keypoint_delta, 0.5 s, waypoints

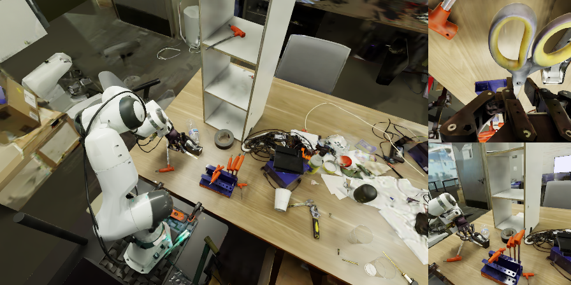R -166 1130 692, 50 80 -33, 57 -1 82, 18. Camera 1236, 1 83 55, 100 -1 0

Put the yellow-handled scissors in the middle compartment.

R500491491508498510488499480
